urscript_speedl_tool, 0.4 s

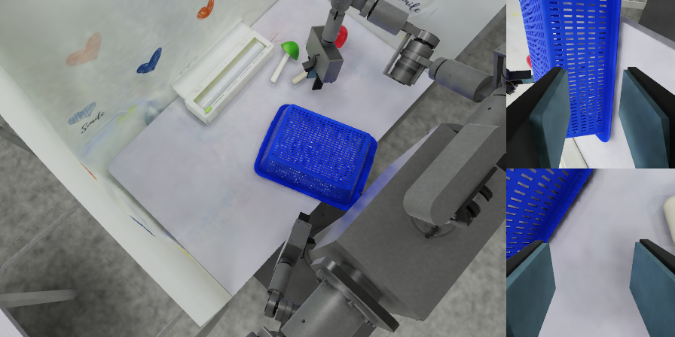R 196 1132 603, -11 95 -30, -26 26 93, 42. L 139 1113 150, 34 54 77, -21 84 -50, 28. Camera 1234, 0 96 27, 100 0 0

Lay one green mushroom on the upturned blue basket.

speedl(in_tool([0.083, 0.071, -0.047, -0.70, -0.25, -1.09]), a=5) # right
rq_move(70) # right
speedl(in_tool([0.053, 0.012, -0.068, 0.36, 0.00, -0.01]), a=5) # left
rq_move(167) # left
